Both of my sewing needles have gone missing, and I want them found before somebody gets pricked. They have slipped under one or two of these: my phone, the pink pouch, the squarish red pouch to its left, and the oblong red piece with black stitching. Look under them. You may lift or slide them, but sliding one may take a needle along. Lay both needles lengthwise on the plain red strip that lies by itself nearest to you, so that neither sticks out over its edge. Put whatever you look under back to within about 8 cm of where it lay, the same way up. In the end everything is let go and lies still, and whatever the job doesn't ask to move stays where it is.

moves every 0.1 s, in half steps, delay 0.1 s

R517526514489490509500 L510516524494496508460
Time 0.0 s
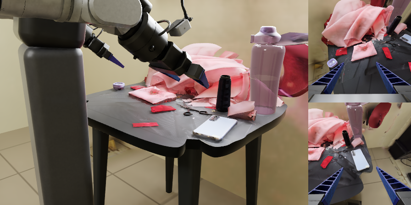C517 R529543433565555552562500422104e436483359 L469546528574559532537503407103e362484480

R537550528477482520500 L522532549490494518460
R561564542470474526500 L540538576487492523460
R568574549465468530500 L546548589484488528461
R571570546465470527500 L550548597485488529474e603572633
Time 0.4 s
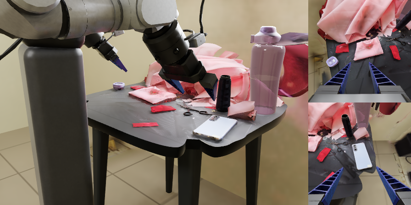C517 R536556439546575549574499432104e459495360 L473555539562573529542501409050e372495491

R563564543469474525500 L548550596485490529490e609548635
R545550530477480520500 L542544587488492525500
R533536520483486515500 L537540574487490523500
R514520507491494506500 L526530554490492518500
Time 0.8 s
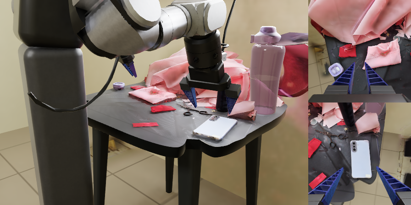C517 R546567446524589538584500446104e489502371 L481565556544587524549500413032e393505513

R506506502 L519520540494496513500
L509510518497498505500
L503502507
hold
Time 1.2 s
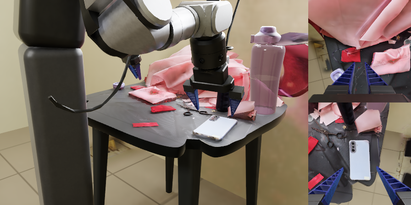C517 R548569447522590536585500448104e493502374 L485569563537590522551500414032e403506521

hold
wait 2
R509524516 L512524508
R519550530 L524548514
R515552525 L522552510501502503500
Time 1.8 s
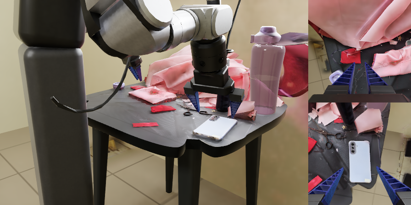C517 R549572449523590537585500447104e494503376 L486572564537590522551500414032e404506521

R512544515 L514544507
R505538506 L507538505
R501536503 L502536501
R500522500499498502466 L501520498500500500468
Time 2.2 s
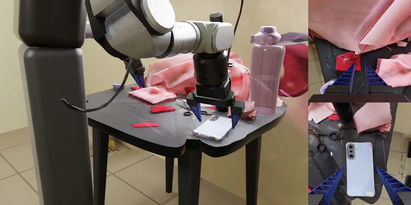C517 R551581452523590537585500447104e495504381 L489581566537590522551500414032e408507521

R500506500499498502466 L498512496499500502468
R502498501500500500479 L497508493496500502482
R501498498500500500481 L495506497498500503493
R501500498500500500481 L495504497499500502493
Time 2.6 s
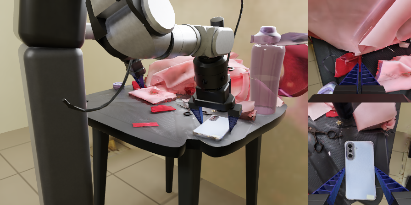C517 R551583452522591536585500448090e495505381 L490582566537590522551500414008e409507521

R501500498500500500481 L495504497499500502493
R492466502 L491474503
R482432502 L488442511
R441432516 L486420539
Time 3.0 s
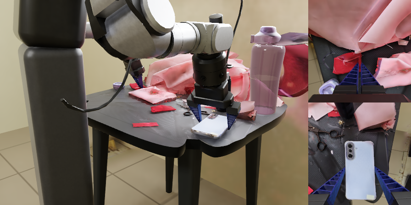C517 R548577452521591536585501448090e492505380 L487578566535591520551500414008e408505523

R398454522 L482416551
R375472527 L472432563
R391474525 L470446569
R420482518 L471464560
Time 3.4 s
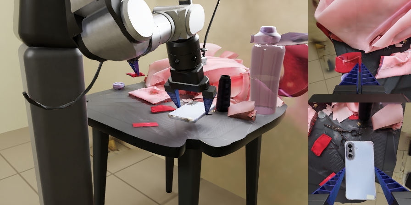C517 R530570455522591536585500447090e485506378 L483565575536591520550499414008e404502528

R441486516 L477478547
R474492506 L490490525
R489496505 L498492513
L504494505
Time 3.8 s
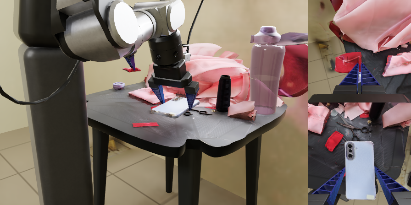C517 R521568457522591536585500448090e478507378 L478562582536591521551500414008e402499532

L504494505
L504494505
L504494505
L503494502
L503496502
hold
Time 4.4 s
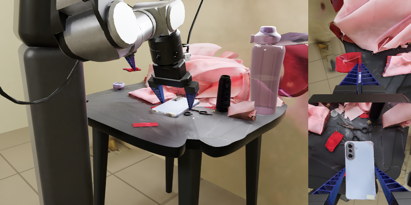C517 R521568458522591536585500448090e479507378 L479562583536591521551500414008e402500532

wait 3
R536508493 L517510471
R571516488 L534520443
R614522478 L542542427
R625526476 L538556434
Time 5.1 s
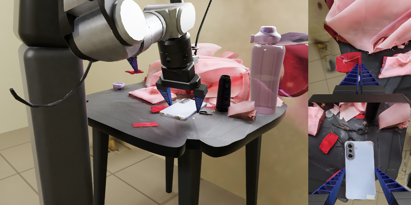C517 R529570456521591537586501449090e483506378 L483565576536591522551500414008e404502529

R615526477 L529562447
R593526481 L520560460
R556534489 L510554478
R530542491 L507550483
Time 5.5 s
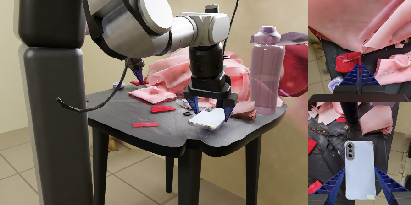C517 R549576453521591537586501448090e494504380 L488576567537591521551500414008e408506523

R509536497 L503526492502500501514
R503526499 L500508493500502500512
R503512502 L499500497500500500509
L497502498
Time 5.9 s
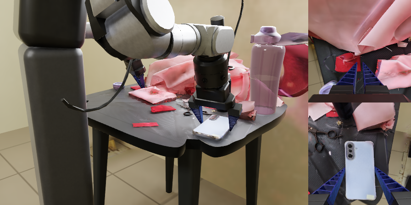C517 R551583452522591536585501448090e495505381 L489581566537590521550500414019e409507521

R503498502498500499514
R503498502498500499514
R502498501500500500511
hold
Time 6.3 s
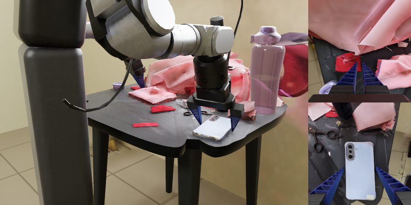C517 R551583452522591536585500448101e495505382 L489581566536591522551500414019e409507521

hold
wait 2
R499468494 L501470496
R498436492 L504438491
R490416464506502495500 L520440467501504498512
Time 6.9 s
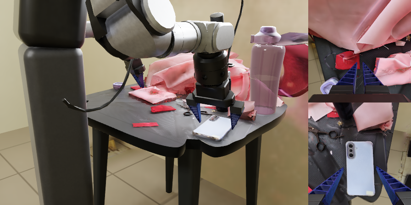C517 R551579451521591535585500448102e494504379 L489577564535591521551500414019e409507521

R477412434510506492500 L529460440500506500512
R471424425508506496500 L532476420499506502507
R475432437508504496500 L535480420
R484452453505504496500 L538484419497504501500
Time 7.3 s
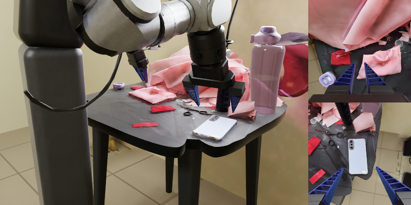C517 R546562440526588540584500445102e488500366 L493570552535591521549501413030e410508518

R488466465 L536488418497506501500e523504491
R494482484 L537492421499506502500e524502497
R499494494 L534498419501508503500
L536498418499508502500
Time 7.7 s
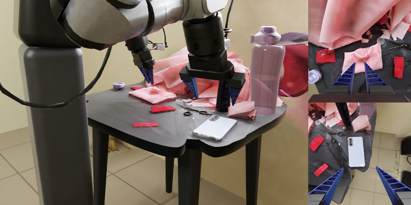C517 R544556434528587541583500444102e484496359 L500568535534592518546501411031e415509514

L535500417499506502500
L535502420499504502500e538498501
L535502417499506502500e539494510
L533502423501508503500
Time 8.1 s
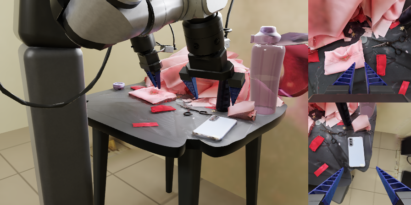C517 R544556434528587541583500444102e484496359 L507569518533593516544500410031e422510510

L534502419499506502500
L532502420499506502500e550494491
L532502420499506504500e554488498
L527500439501506503500
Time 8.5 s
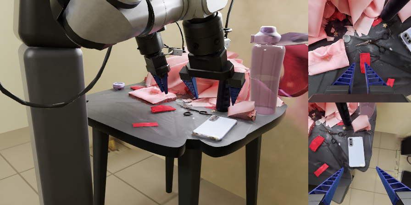C517 R544556434528587541583500444102e484496359 L513569501532594514540500409031e431509508

L523500448
L510502478
L505500493e514494515
L502500504e509494518
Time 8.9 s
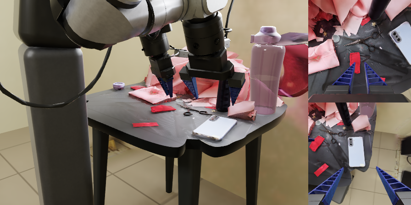C517 R544556434528587541583500444102e484496359 L517569492532594513539499408031e436508505

L505498503
hold
hold
hold
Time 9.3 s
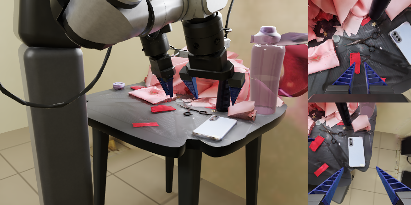C517 R544556434528587541583500444102e484496359 L517569492532594513539500408031e437508507

hold
L513524509
L526548515499502502500
L518550512e527486521
L513542506e525486524
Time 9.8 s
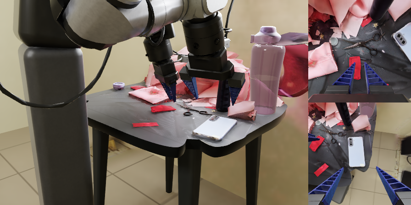C517 R544556434528587541583500444102e484496359 L520575494532594512538499407031e439507507

L505538506
L501536503
L498520499502500501470
L498506499502500501470e506494509
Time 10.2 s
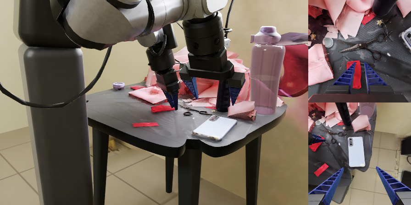C517 R544556434528587541583500444102e484496359 L522582495532594513538500407024e442505510

L498502496500500500483e505494511
L498502503500500500492
L497502501500500500492
L497502501500500500492
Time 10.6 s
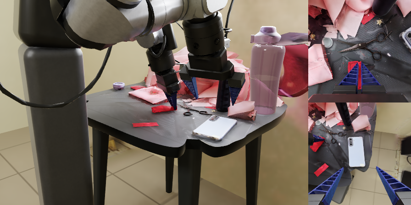C517 R544556434528587541583500444102e484496359 L522583495532594513538500407009e443505511

L489468495
L480436491
L466422479
L449424475e480498533
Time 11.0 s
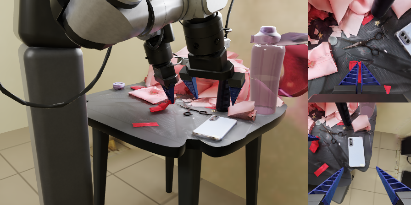C517 R544556434528587541583500444102e484496359 L518574494531594513538501407009e440505513

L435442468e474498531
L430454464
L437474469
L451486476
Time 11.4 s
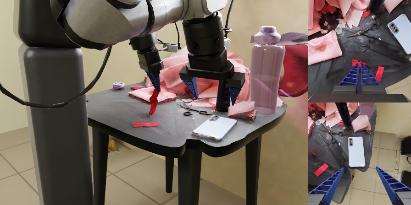C517 R544556434528587541583500444102e484496359 L505564488532594513538500407007e435506517

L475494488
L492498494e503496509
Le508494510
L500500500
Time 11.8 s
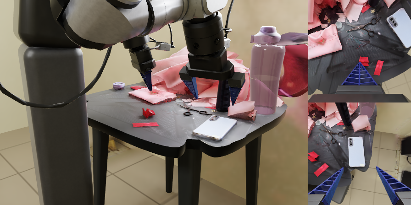C517 R544556434528587541583500444102e484496359 L500563486531594513538500407000e431506518

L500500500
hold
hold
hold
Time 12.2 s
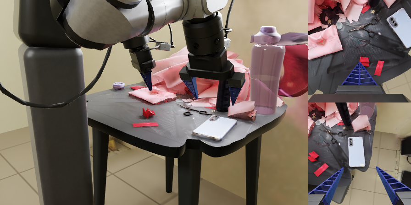C517 R544556434528587541583500444102e484496359 L500563487532594513538500407000e432506519

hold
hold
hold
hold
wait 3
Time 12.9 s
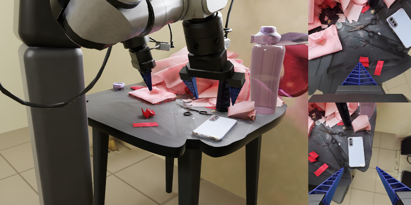C517 R544556434528587541583500444102e484496359 L500563486532594513538500407000e432506519

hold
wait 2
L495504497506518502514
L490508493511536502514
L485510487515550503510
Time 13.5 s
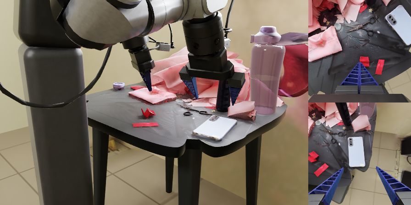C517 R544556434528587541583500444102e484496359 L499563486532594513529503404008e432505520

L483512486518558502500
L481512485518562502500
L482512488518562502500
L483512486518562502500
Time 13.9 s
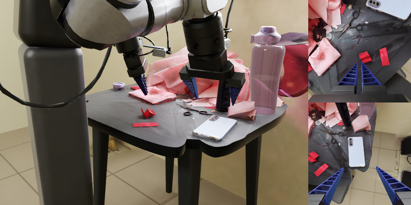C517 R544556434528587541583500444102e484496359 L496566483535593510487515402013e434502526

L481512485518562502500
L485512487518562502500
L487512491518560502500
L488510492516556501500
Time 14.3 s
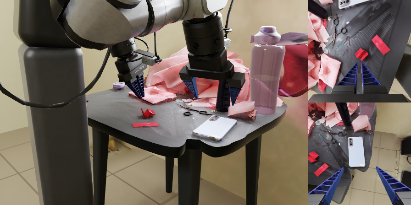C517 R544556434528587541583500444102e484496359 L492568480537593505445526421013e437498531

L490510493515552503500
L493514493513546502500
L496518495513542502500
L500520500513542502500
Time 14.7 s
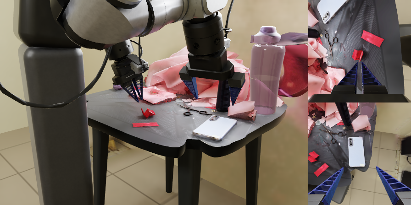C517 R544556434528587541583500444102e484496359 L491571478537593500420532449013e441494534

L506518502512540501500
L505514503511532502500e509492504
L503510502509524501500e506496502
L503506499503512499500
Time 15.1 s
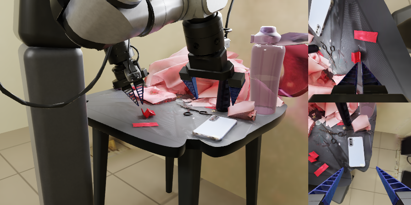C517 R544556434528587541583500444102e484496359 L491574478535594498409534475013e444492535

hold
hold
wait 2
L506512502
L511524502
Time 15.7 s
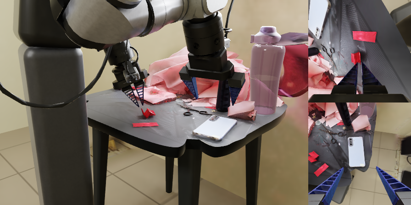C517 R544556434528587541583500444102e484496359 L491575478535594498408534478013e444492535

L508526498
L504522498
L504520498
L504520498
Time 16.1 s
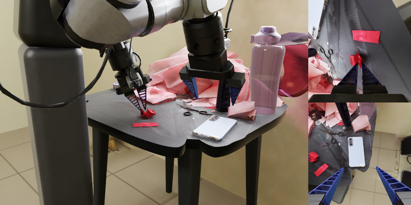C517 R544556434528587541583500444102e484496359 L494579479536593498409534478013e445492534

L501512498500500500487
L499504497500500500487
L498502496500500500494
L498502496500500500495
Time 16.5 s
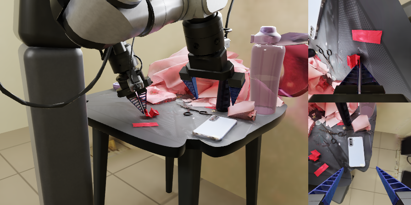C517 R544556434528587541583500444102e484496359 L494581479536593498409535479007e445493533

L497502498500500500495
L500470500497496512495
L503440502494494523495
L533420513494494523495
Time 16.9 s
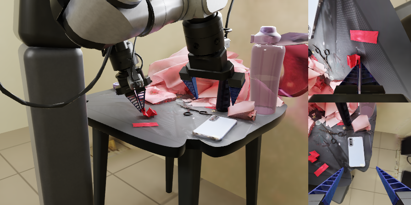C517 R544556434528587541583500444102e484496359 L493576479527596497406525476006e448490534

L541422521492494526495
L545436526494494520495
L541452525495494514495e522476503
L521476515498496506495e508494498
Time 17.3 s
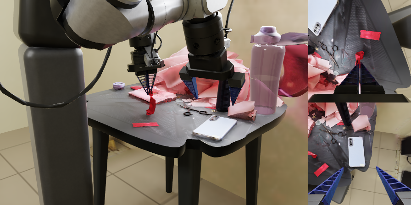C517 R544556434528587541583500444102e484496359 L499564482511599493404509472006e455482536

L512492503
hold
hold
hold
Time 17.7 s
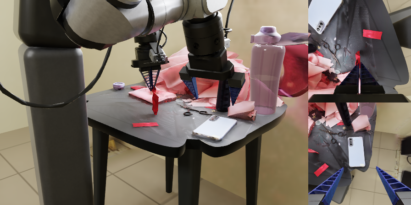C517 R544556434528587541583500444102e484496359 L501562483510599492405507471006e456482536

hold
hold
hold
hold
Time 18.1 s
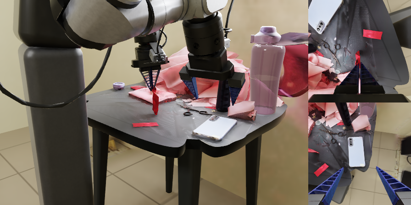C517 R544556434528587541583500444102e484496359 L501562483510599492405508471006e456482536

hold
hold
hold
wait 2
L523514513497494512495
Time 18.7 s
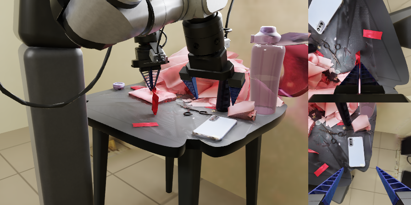C517 R544556434528587541583500444102e484496359 L501562483510599492405508471006e456482536

L542526526493486522495
L563536538492478519496
L563546538492480519496
L551550532494484515496
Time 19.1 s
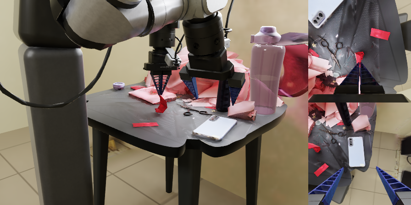C517 R544556434528587541583500444102e484496359 L509568488498599487407493463005e461482530

L540552527497486512496
L522550517497490508496
L514546515499492504496
L517524511499496502520
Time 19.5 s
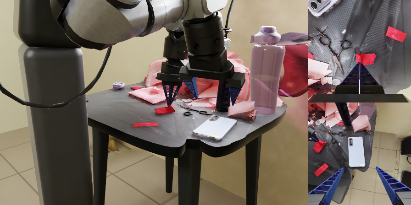C517 R544556434528587541583500444102e484496359 L516578492491598484411485457005e467482520

L523510513500498500520
L517506514503498495513
L517502507505498489500
L508504506506502487500
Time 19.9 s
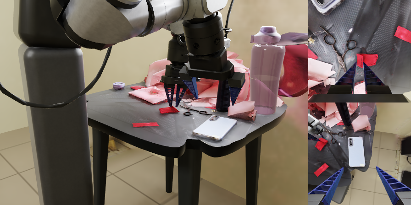C517 R544556434528587541583500444102e484496359 L521581494494599486412488455023e469482516

L506506502505502486500
L506506502505502486500
L505506503507500486500
L504506501506500487500
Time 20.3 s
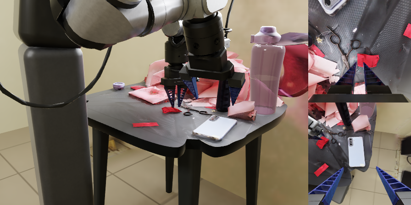C517 R544556434528587541583500444102e484496359 L523581495504600491411500455023e466484520

L503506499505502489500
L500504500503502492500e495496514
L496502499e500494510
hold
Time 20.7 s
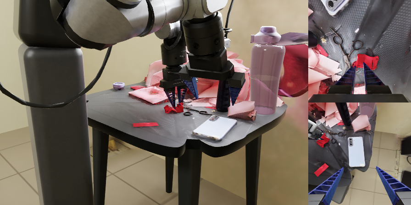C517 R544556434528587541583500444102e484496359 L524582495511599494411507455023e464484523

hold
hold
hold
hold
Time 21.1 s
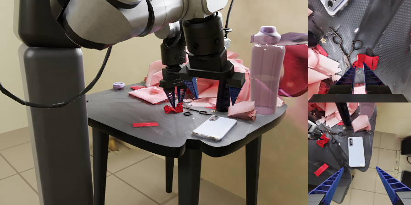C517 R544556434528587541583500444102e484496359 L524582496511599494411507456023e464484524

hold
hold
hold
hold
